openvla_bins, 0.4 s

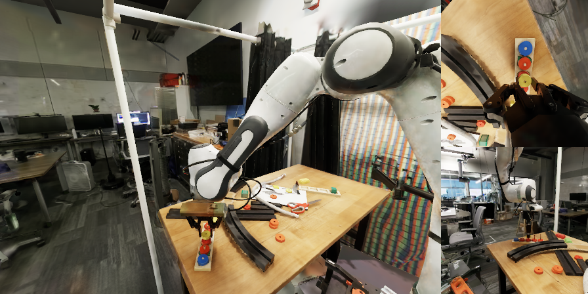R -55 328 638, 4 97 24, -100 3 6, 35. Camera 524, -3 -97 -24

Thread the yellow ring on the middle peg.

129 135 130 128 128 128 0
